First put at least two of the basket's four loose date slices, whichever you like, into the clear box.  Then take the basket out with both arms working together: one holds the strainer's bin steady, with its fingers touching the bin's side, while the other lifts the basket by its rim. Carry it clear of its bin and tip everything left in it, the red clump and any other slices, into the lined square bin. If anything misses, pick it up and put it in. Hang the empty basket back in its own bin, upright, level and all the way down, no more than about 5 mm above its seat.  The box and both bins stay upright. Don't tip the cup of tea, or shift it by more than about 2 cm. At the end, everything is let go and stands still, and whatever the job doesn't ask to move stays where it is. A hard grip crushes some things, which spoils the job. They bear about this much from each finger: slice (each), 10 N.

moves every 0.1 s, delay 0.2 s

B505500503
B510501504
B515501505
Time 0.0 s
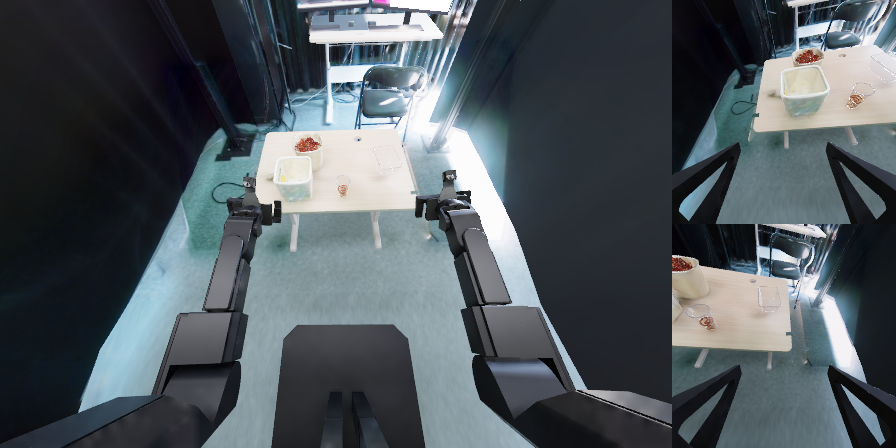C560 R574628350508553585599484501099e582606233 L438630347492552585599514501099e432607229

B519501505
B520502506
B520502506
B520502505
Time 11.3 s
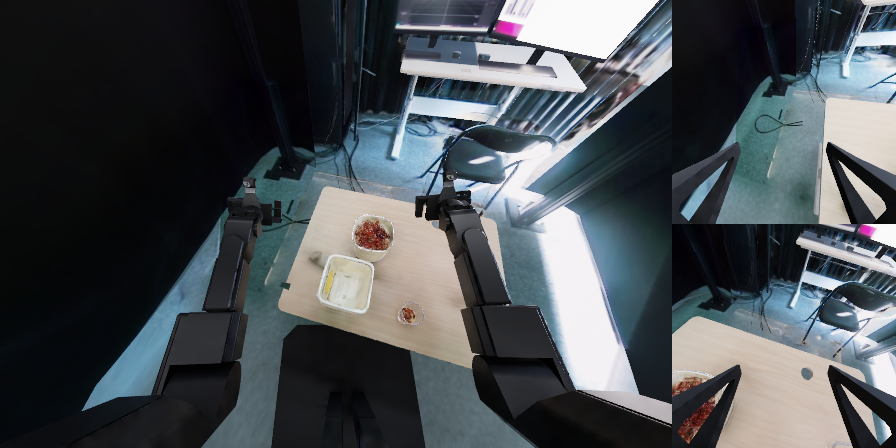C560 R576633348506556582599484503085e585609232 L443633347497552585599512496084e433610229

R481497502491487494465 L508520488496516501488
R479497503491486495481 L512521488496516501500
R478498502492485495494 L512520488496516501500
R480500502491486495500 L512519489496516500500
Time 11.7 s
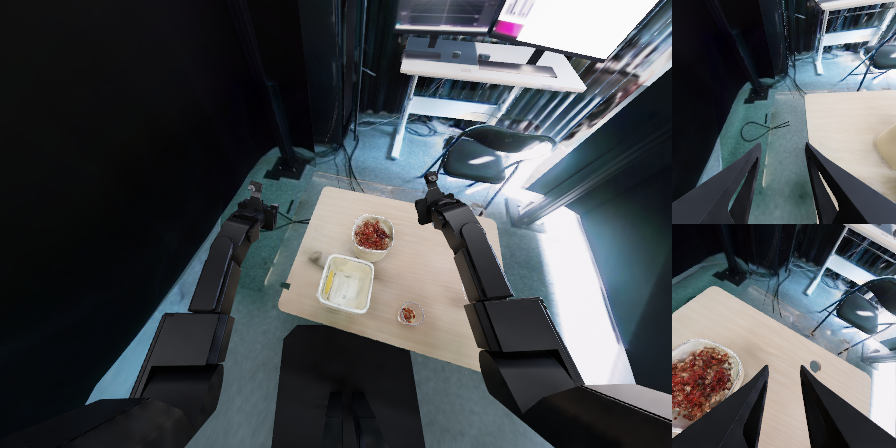C560 R566636346495569572594479527029e588607236 L449636345518553583595512472050e426607229

R480502501490487495500 L511519490497516500500
R480504501490487494500 L511518491497516500500
R480505500490486495500 L511515494497516500500
R481506500489486495500 L510513496498516500500
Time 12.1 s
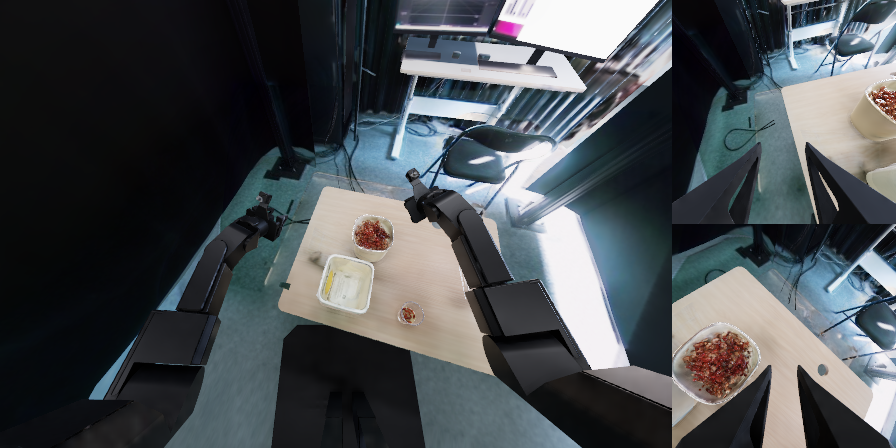C560 R558636346488578561586478546029e591605243 L456642340536555575587510451050e420604230

R483506500489487494500 L510514496498515500500
R481505501489487494500 L510515494497515501500
R480506500489487495500 L510515494497516501500
R479507500489487495500 L509515495498516501500
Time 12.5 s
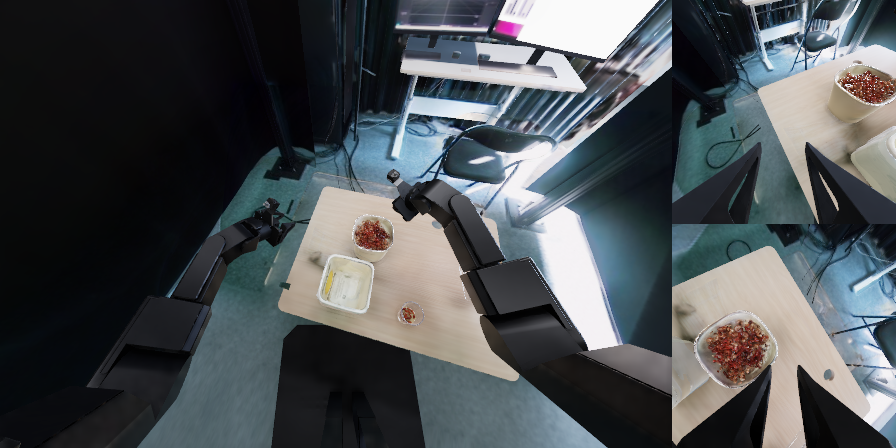C560 R548639344483589542571481568029e590601254 L463647336556556561571506430050e414600237

R476507499489486495500 L507516496497515501500
R472507499489486496500 L509517494497516501500
R473506500488487496500 L509516494497516502500
R476507499488487496500 L508516494497515502500
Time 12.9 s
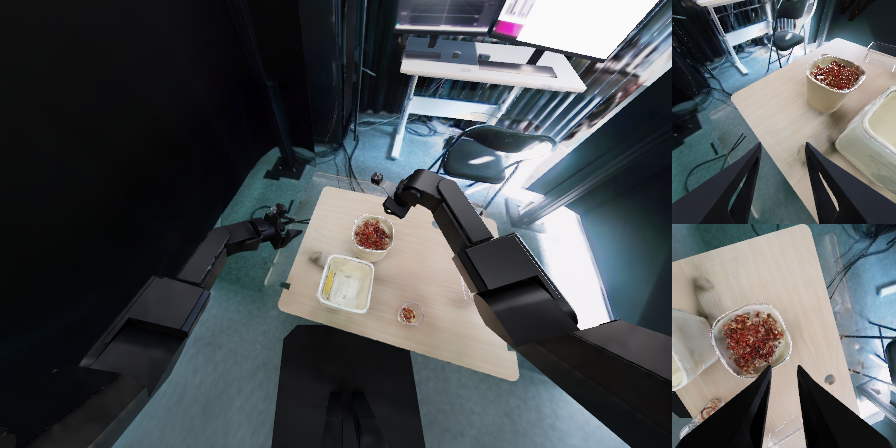C560 R540641343484596525555488583029e588597265 L470652333570556544551504414050e412596247

R477509500489486495500 L508515495498515501500
R484516499492491496500 L507515494497515501500
R489520499495496498500e493490517 L506514496497513501500
R494520497496498499500e497492511 L505511498498509501500
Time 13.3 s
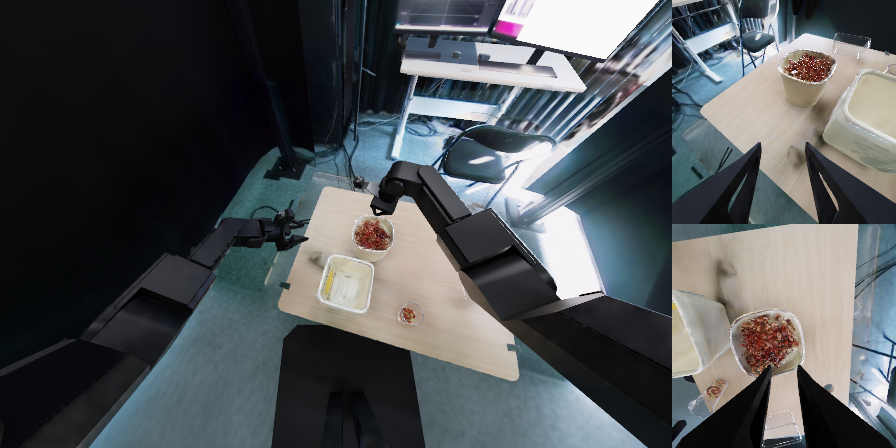C560 R532644343486599509539497592029e582593274 L475657329579556525529502404050e412592257

R501517499497499498500 L507509497498507501500
R502512502 L509507496498506500500
R502510502 L507506498499505500500
R502509501 L505504500499505501500
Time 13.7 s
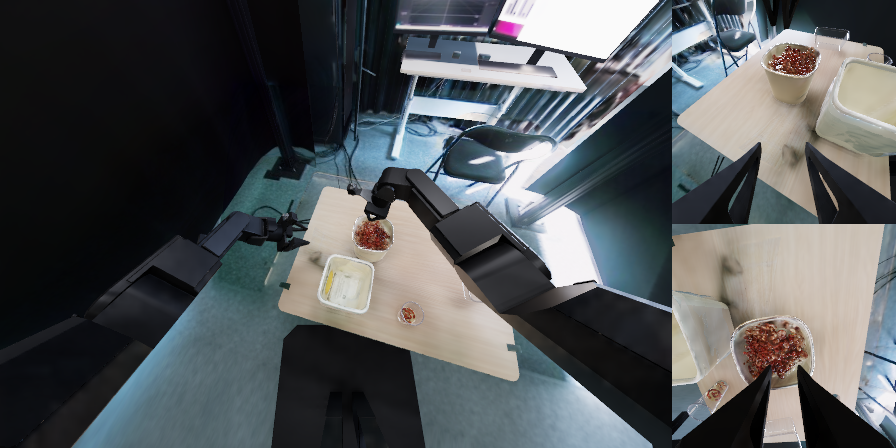C560 R530650342486599505537501593029e581591278 L477660328581557515518500402050e414589265

R500508501 L504504500499504501500
R499507502 L505503501500504500500
R499507502 L505504499500504500500
R498506502 L504504499499503501500
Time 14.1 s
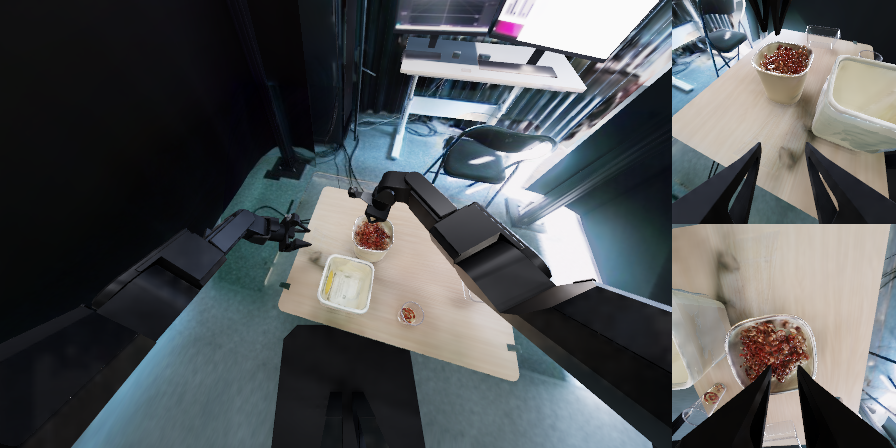C560 R531654342487599505537501593029e581591278 L478661327582557510512500401050e416588268

R498503502 L503502501
R498500502 L502501502
R497499502 L502500502
R497499502 L502501501
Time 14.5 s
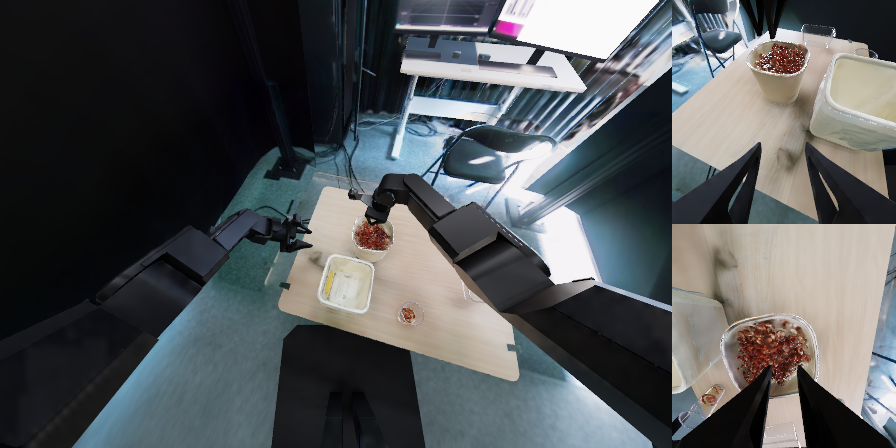C560 R531656342487599504537501593029e580590279 L479661327582557508510499401050e417587270

R498500501 L502500502
L502500501
hold
hold
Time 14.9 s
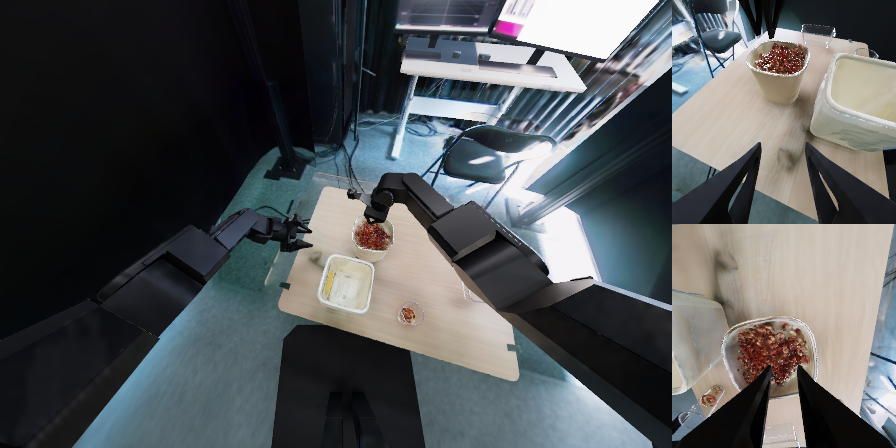C560 R530655342487599505537500593029e580590279 L479661327582557508510499400050e417587270

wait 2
R499510500500496500500
R498519500500493500500
R500522497499494499500
R501518496499496499500
R501515496
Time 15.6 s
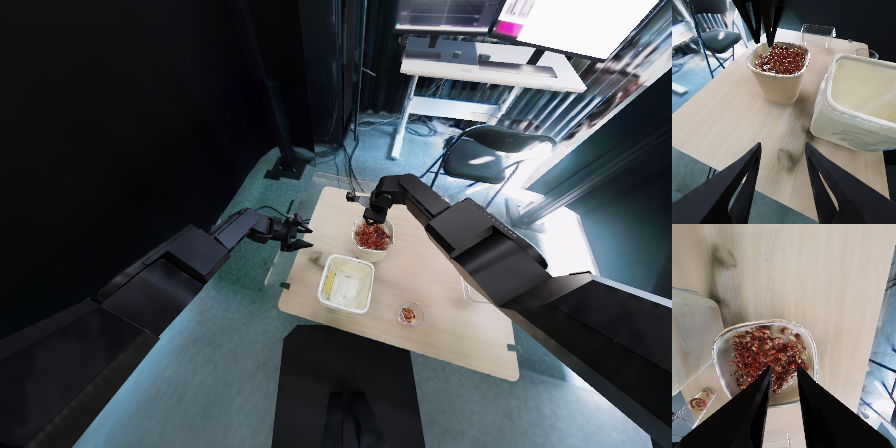C560 R529660343486599506530499595029e578588282 L479661327582557507510499400050e417587271

R501511499
R500509499
R500508499
R500508499
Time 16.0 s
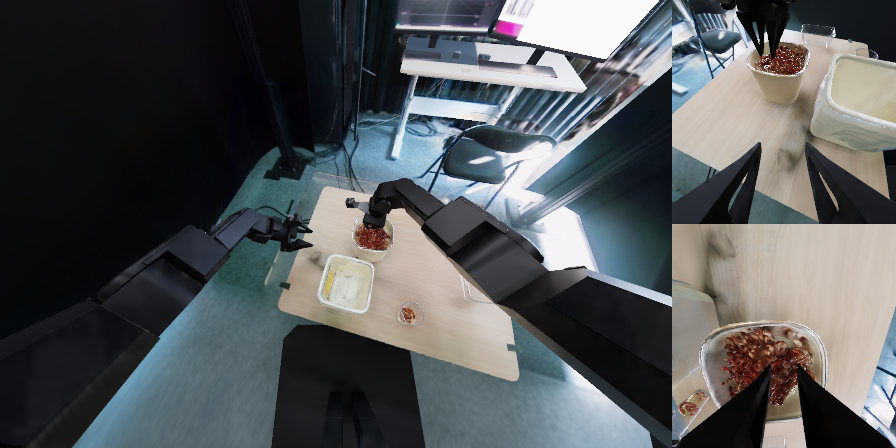C560 R530665342486599505528500596029e577587283 L479661327582557507510499400050e417587271

R500508499
R500507499
R501505499
R501504498
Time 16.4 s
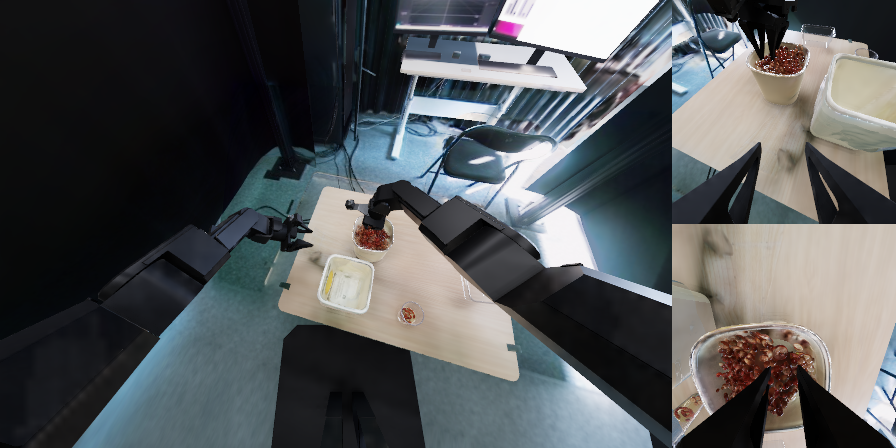C560 R529667342486599505528499596029e576586284 L479661327582557507510499400050e417587271

R500502499
R500502499
R500501499
R501501498
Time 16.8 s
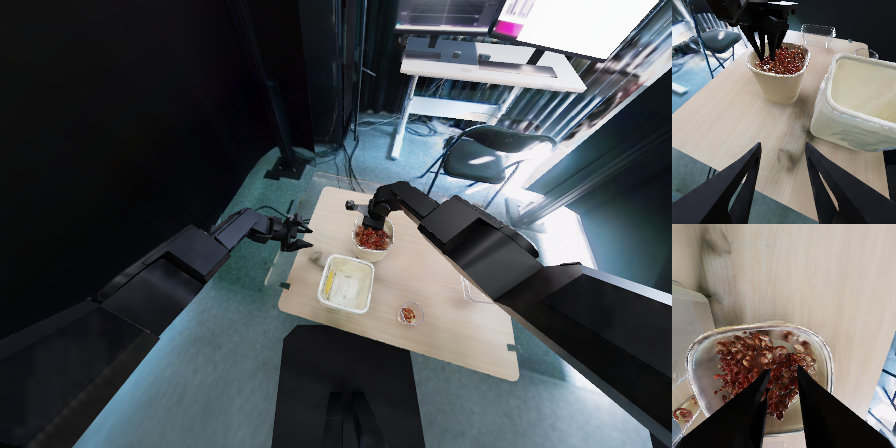C560 R530668342487599504528500596029e575586285 L479661327582557507510499400050e417587271

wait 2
R500501499499500500488
R500501500500500500488
R500501499500500500494
hold
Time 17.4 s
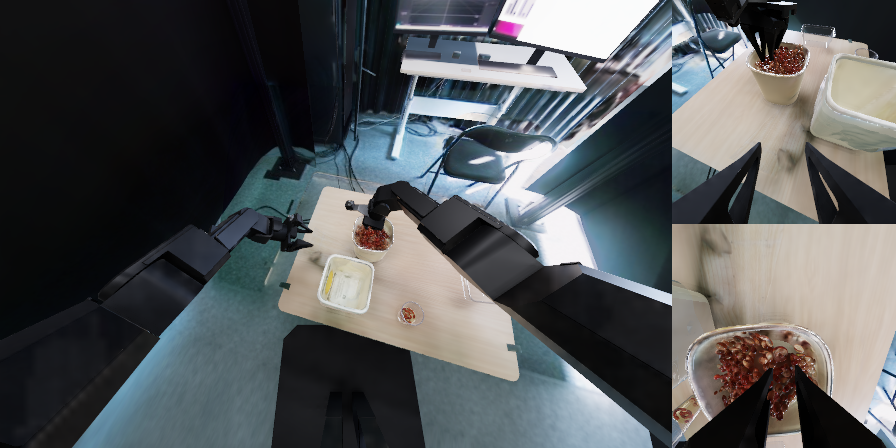C560 R530668342487599504528500596017e575586285 L479661327582557507510499400050e417587271

hold
hold
R500500500500500500495
R500500500500500500495
hold
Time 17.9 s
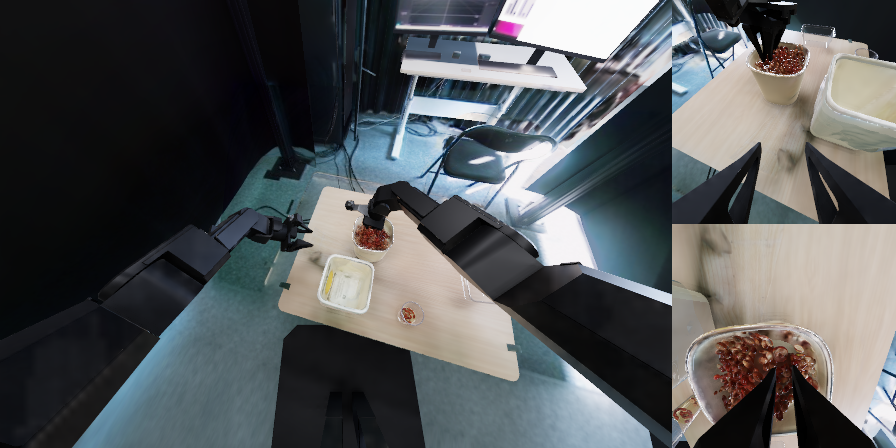C560 R530668342487599504528500596015e575586285 L479661327582557507510499400050e417587271

hold
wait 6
R500493500
R500485500
R500470501
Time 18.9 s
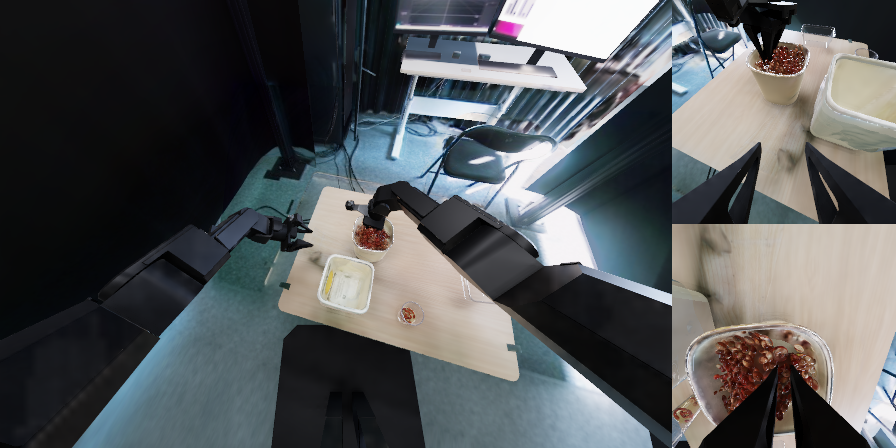C560 R530668342489599504528499596013e576587284 L479661327582557507510499400050e417587271

R508464498
R521475494502507502500
R529488490502511502500
R534498484501512501500
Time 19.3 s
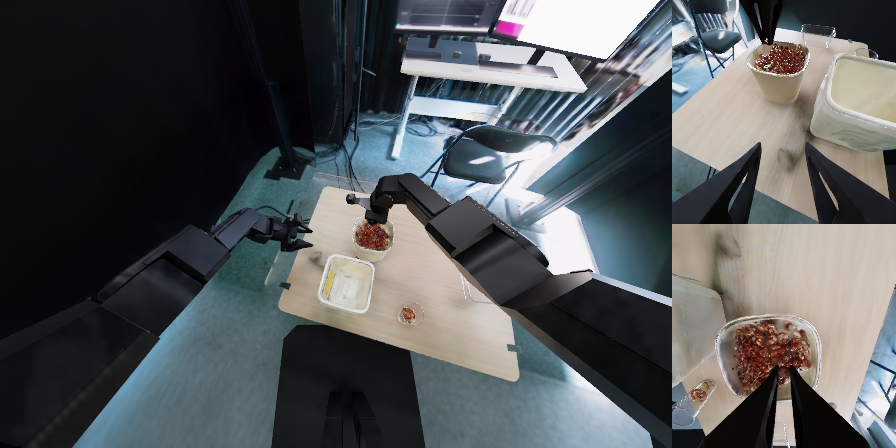C560 R533656342489599504531499595013e582589279 L479661327582557507510499400050e417587271

R535500484501512501500
R533497486501511502500
R534497487501511501500
R524498491501508501500
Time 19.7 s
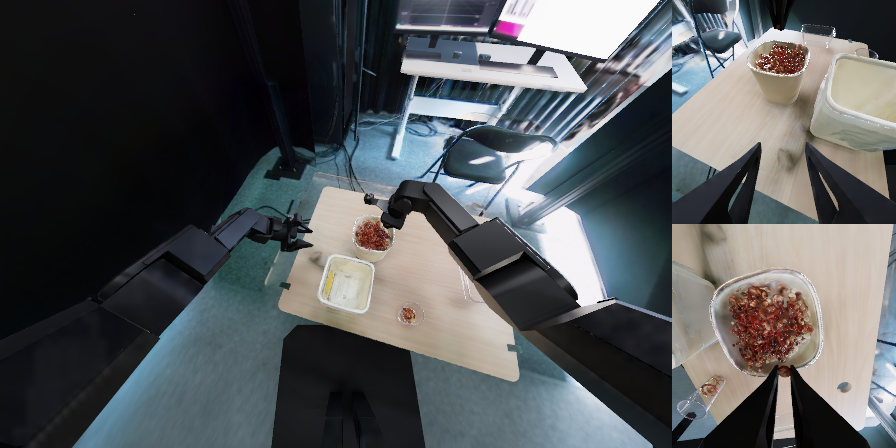C560 R545656336489599506545500589013e590594269 L479661327582557507510499400050e417587271

R524499490501508501500
R528498489501510501500
R537499485500511500500
R529500489500508500500
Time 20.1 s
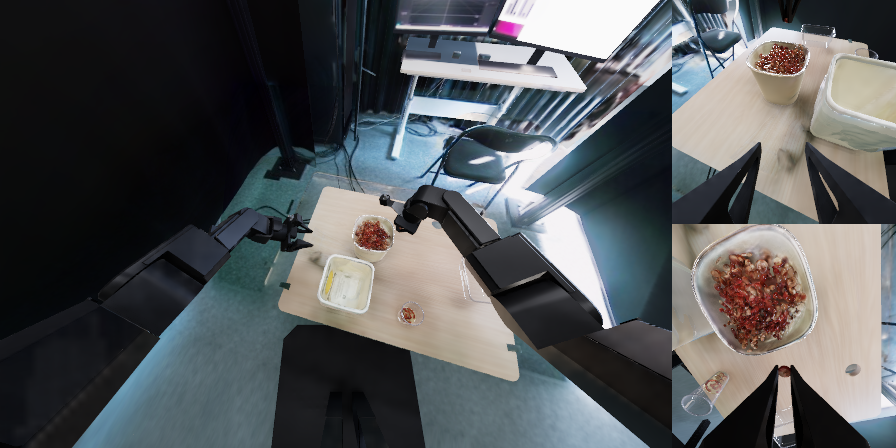C560 R555655332489599508556499583013e596596261 L479661327582557507510499400050e417587271

R525500490501508501500
R527501488501510501500e520496481
R535503483500512500500e524494477
R532503488500507498500
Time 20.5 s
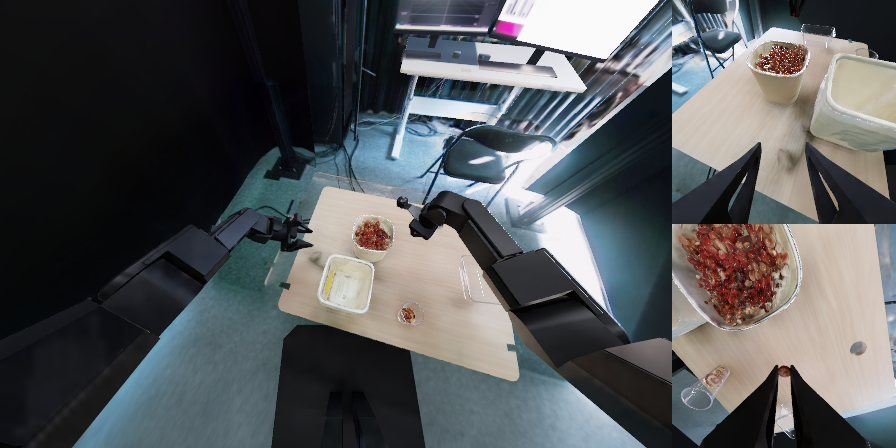C560 R566655327489599510569501573013e603596252 L479661327582557507510499400050e417587271

R524504489500507500500
R525504489501510501500
R532507484500511501500
R528505487500508500500
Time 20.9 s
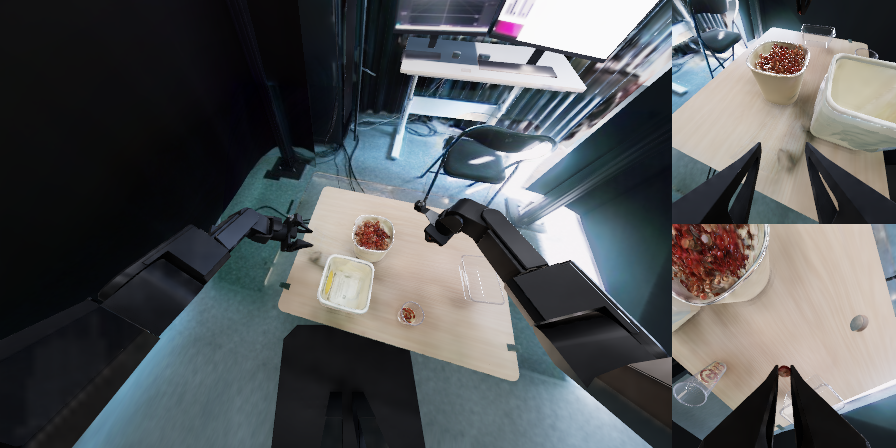C560 R578657323492599511577499564013e609594246 L479661327582557507510499400050e417587271

R528505490500508500500
R528507489500509501500
R536512483499511500500
R530510486499509499500
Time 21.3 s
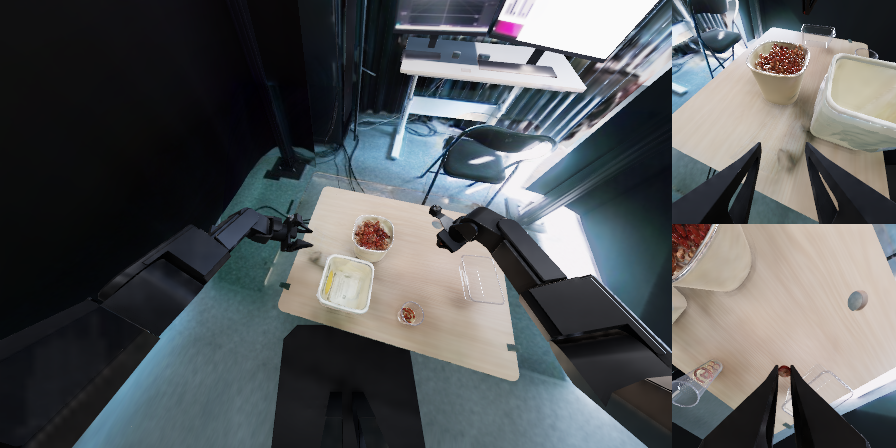C560 R588659319492599513584500555013e613594239 L479661327582557507510499400050e417587271

R528512486499509500500
R529514487500510501500e510495489
R539518481498512499500e511493487
R533514483497508498500
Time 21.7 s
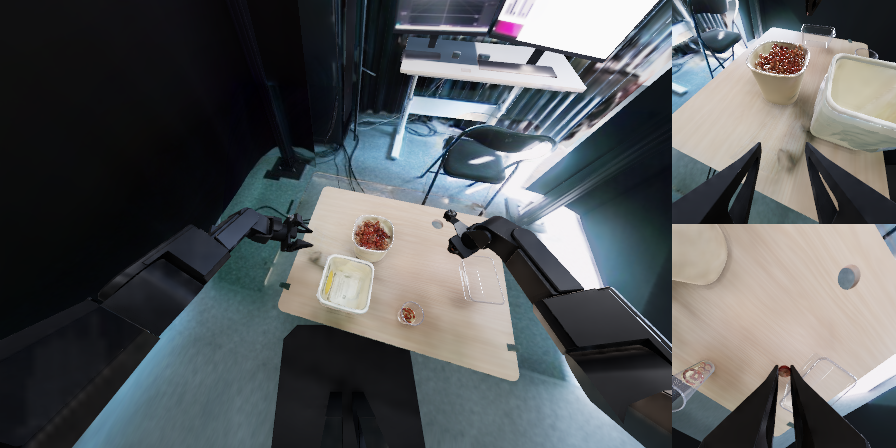C560 R596662315493599515589499545013e615593235 L479661327582557507510499400050e417587271

R528514485498508500500
R529515487499510500500
R537518482498512499500
R530514483498509500500
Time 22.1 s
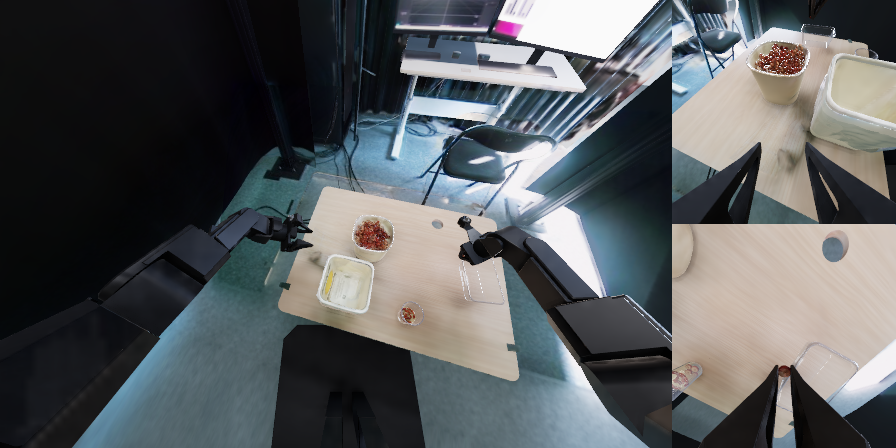C560 R607667311495599515594499535013e618591232 L479661327582557507510499400050e417587271

R525512486498507500500
R522510489499507500500
R522510489499507500500
R520508490499506499500
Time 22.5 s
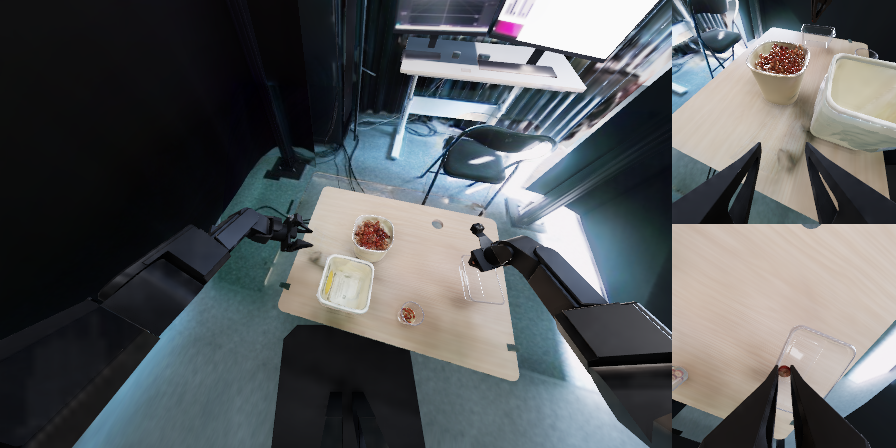C560 R616672307497599514597500524013e619590230 L479661327582557507510499400050e417587271

R517507490499505499500
R514506491499504500500
R514506491499504500500
R514505492499504500500
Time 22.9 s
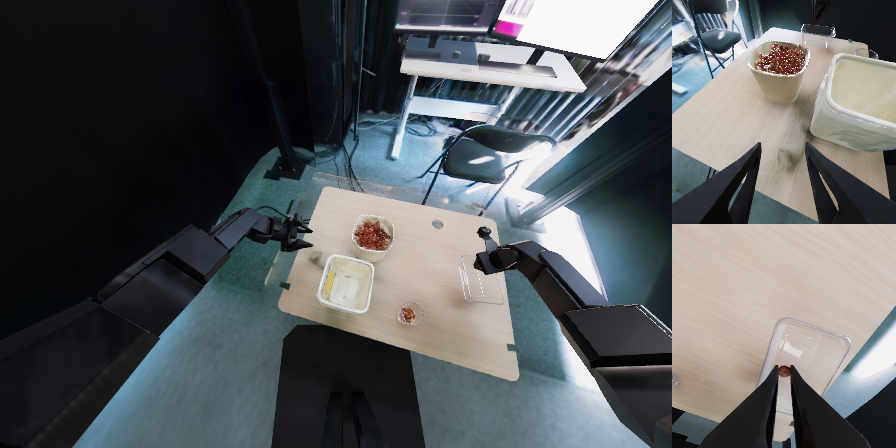C560 R620674305498599514598500520013e619590229 L479661327582557507510499400050e417587271

R513505492499503500500
R513505493499504500500
R511503494499503500500
R508501496
